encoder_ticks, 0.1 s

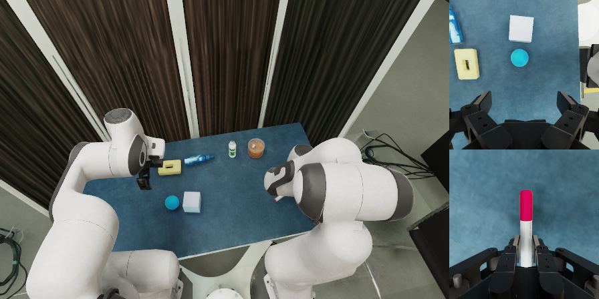R joints 1 -3 -10 -166 -1 163 5, 342 -302 62, 0 0 -100, -85 -53 0, 15. L joints 0 -41 0 -155 -1 112 45, 323 246 301, -2 -1 -100, -100 0 2, 85. Camera -140 -4 1143, 56 -3 -83, -6 -100 -1
2060,2019,1936,162,2032,3903,2109,15,2047,1578,2043,289,2036,3327,2564,85

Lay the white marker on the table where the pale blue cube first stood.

2065,2003,1931,157,2023,3896,2118,0,2047,1578,2043,289,2036,3327,2564,85
